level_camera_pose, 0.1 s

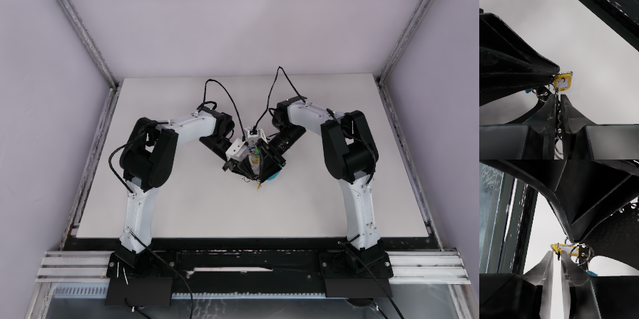R 48 760 370, -73 40 -56, -21 64 74, 3. L 16 763 374, 78 31 -55, -59 6 -80, 2. Camera 853, -3 87 49, 100 3 0
R512690343427540444479564574003 L504691343578531445441506420002

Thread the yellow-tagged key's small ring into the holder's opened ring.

R512689343427540445479562575000 L504691344578530445441507420000
